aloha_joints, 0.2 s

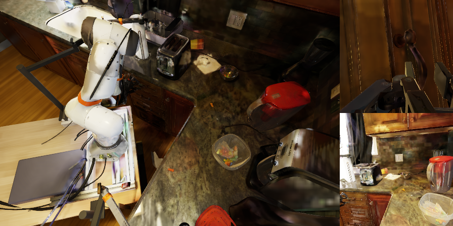R joints 52 41 30 -136 -113 112 58, 183 465 78, 76 23 -61, -50 -39 -77, 29. Camera 229 -403 1067, 11 51 -85, 98 -21 0
[0.912, 0.718, 0.530, -2.369, -1.978, 1.951, 1.012, 0.33]

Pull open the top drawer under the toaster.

[0.906, 0.723, 0.530, -2.363, -1.982, 1.965, 1.011, 0.33]
